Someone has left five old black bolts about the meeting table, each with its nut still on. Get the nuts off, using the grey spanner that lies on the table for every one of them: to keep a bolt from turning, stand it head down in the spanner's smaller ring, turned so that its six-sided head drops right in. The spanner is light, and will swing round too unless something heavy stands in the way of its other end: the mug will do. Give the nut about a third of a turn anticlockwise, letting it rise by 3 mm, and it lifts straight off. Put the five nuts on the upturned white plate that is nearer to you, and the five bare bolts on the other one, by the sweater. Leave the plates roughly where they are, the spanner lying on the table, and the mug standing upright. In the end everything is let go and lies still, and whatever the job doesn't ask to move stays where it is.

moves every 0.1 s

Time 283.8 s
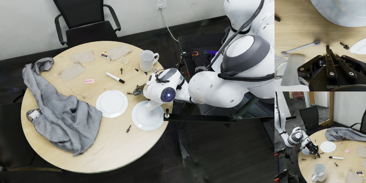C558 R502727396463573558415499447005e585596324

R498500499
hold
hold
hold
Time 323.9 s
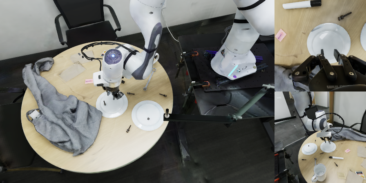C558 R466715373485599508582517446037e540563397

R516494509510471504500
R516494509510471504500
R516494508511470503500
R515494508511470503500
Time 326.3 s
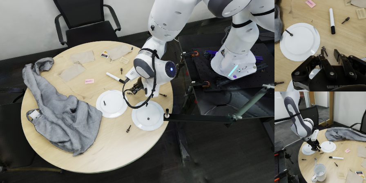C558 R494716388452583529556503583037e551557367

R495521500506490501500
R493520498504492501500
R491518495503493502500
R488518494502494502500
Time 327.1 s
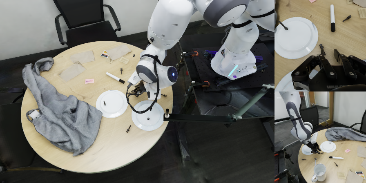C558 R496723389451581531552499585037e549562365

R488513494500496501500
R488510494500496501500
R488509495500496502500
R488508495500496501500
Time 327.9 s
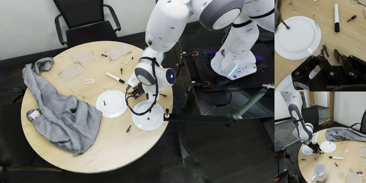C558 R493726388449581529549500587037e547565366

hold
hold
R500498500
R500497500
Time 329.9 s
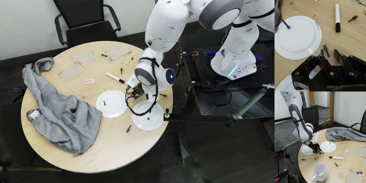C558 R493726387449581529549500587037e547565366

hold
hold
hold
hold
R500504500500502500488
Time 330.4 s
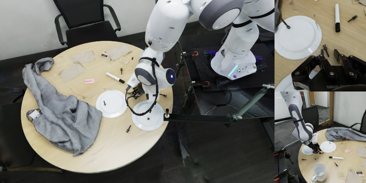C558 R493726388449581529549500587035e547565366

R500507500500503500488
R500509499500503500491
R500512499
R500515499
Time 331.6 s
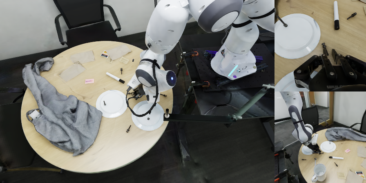C558 R494728388450581530550499586024e547567366

R495512498
R496511499
R497509499
R498505500
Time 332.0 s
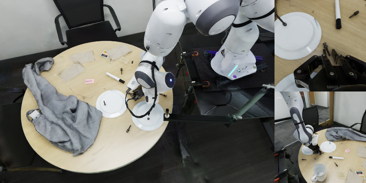C558 R493731387450581530551499586024e546570366

hold
hold
R501498499
R501498499
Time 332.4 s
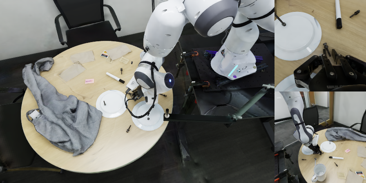C558 R493731387450581530551499586024e545570366

R501498500
R501497500
R501497500
R501497500
R501497500
R501497500
R501497500
R501497500
R501498500
R502498500
R502499501
R502499501
hold
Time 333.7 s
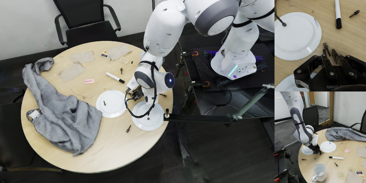C558 R493731387450581530551500586024e546570366

hold
hold
hold
hold
R500500500500499500476
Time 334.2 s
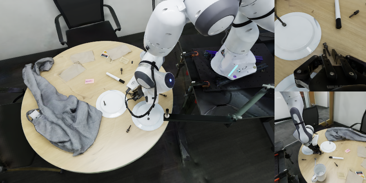C558 R493731387450581530551500586022e546570366

R500500500500499500476
R500500500500499500480
R500500500500500500490
hold
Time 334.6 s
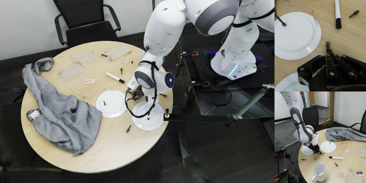C558 R493731387450581530551500586005e546569366

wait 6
R499491500
R499481500
R500460500497504503496
R500441501495509504496
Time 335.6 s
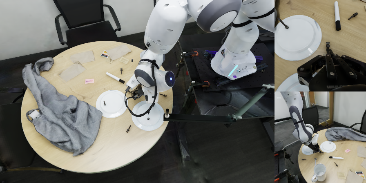C558 R493726387449581530552502585005e547566367

R501445501492515507496
R503455501490519509496
R506473502488522510496
R506487503488523511496
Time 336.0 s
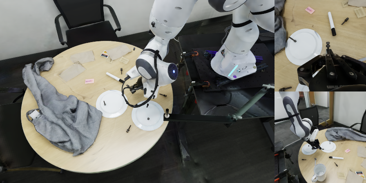C558 R492714387447579530565515574005e551555370

R504496503487524512496
R502499503487524512496
R501500502487524513496
R500499502487524513496
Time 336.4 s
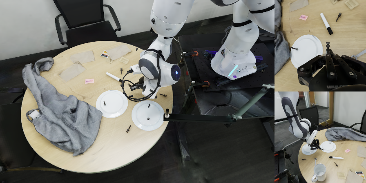C558 R493714387445577531577533555005e551554373

R500498501487524513496
R500498501487523513496
R500497502486523513496
R500497502486523513496
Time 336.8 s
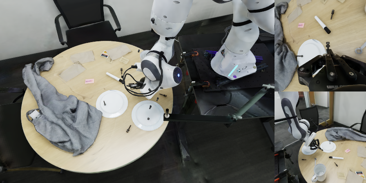C558 R493714387442575533581549531005e550554376

R500497502486523513496
R500497502486523514496
R500498502486522514496
R501498502486522514496
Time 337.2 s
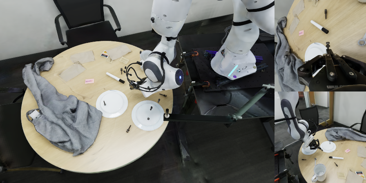C558 R492713387440572534578563506005e549554378

R501499502486522513496
R501499503485522513496
R501500503485522513496
R501500504485521513496
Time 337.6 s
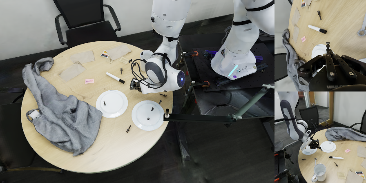C558 R492713387438570535567571479005e548554380

R502501503485521514496
R502501503485521514496
R502502502485520514496
R502503502485520514496
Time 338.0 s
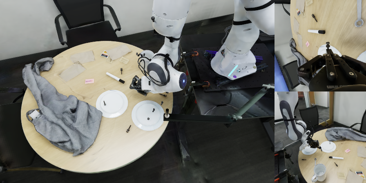C558 R492711387435567537551574455005e548554382

R502505502485520513496
R502506503485520513496
R502507503484520513496
R503507503484520514496
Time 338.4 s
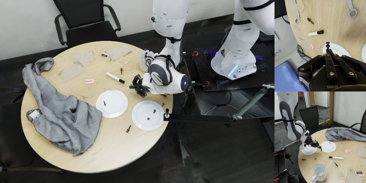C558 R492711387433564538530570435005e547554383

R503507503484519514496
R503508503484519514496
R503508503484518514496
R503508503484518514496
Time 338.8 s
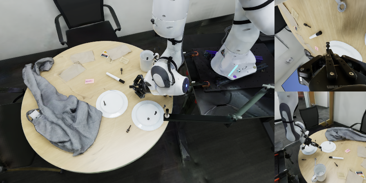C558 R492711387431561539507560420005e546556384

R503508502484518514496
R502508502483517514496
R502508502483517514496
R503508502483517514496
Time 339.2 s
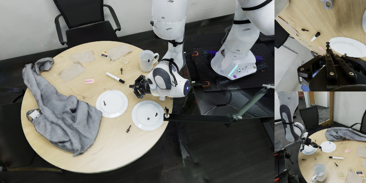C558 R492711387429557541484544411005e545557385

R503508502483516514496
R503508502483516514496
R503508502483516514496e488517521
R502508502482516514496e487519528
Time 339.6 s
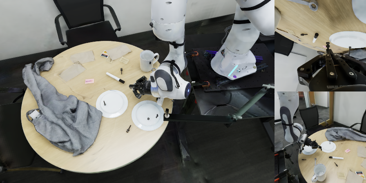C558 R491710387427554542465523409005e543560389

R503518502482515514496
R503527504483515513496
R504528504488511509496
R506532504492508504496e483553557
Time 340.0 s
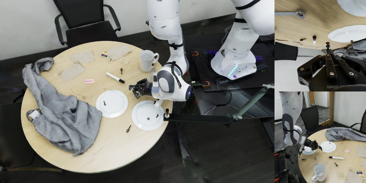C558 R491713387425551542453503412005e539567401

R504532503496506501496e488549543
R502529499498504500496
R501527497
R500525496e494539523
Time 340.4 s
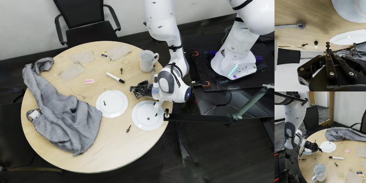C558 R492718388425551542450498414005e537575412

R500522496e496539526
R501522499
R502523502502502498496
R502521502502502498496e500536525
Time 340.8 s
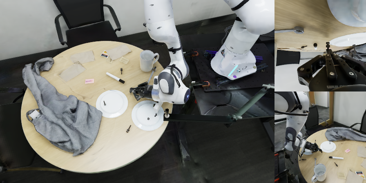C558 R492721388425551542450497414005e537581417

R501519499503501498496e501534523
R502517499503501497496
R502516500503501497496
R502514500503501497496
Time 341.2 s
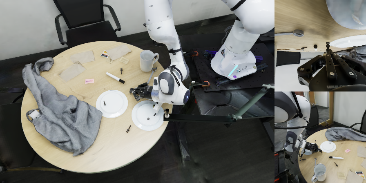C558 R492722388425551542449497414005e537586422

R502512499503500497496
R502511498503500498496
R502511499503500498496
R502510499502500498496
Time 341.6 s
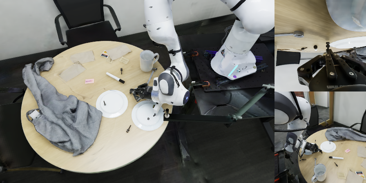C558 R492723388425551543449499414005e537587422

R501508499
R500505500
hold
hold
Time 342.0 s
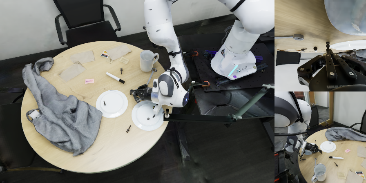C558 R492725387426551544449500414005e537589422

hold
hold
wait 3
R502500499500500499540
R501500499500500499540
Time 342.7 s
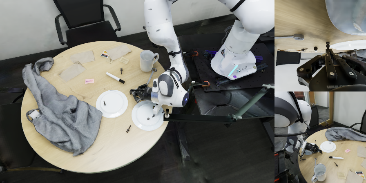C558 R492725388426551544449500414012e537589422

R501500499500500499540
R501500499500500500533
R500499500500500500524
R500499500500500500514
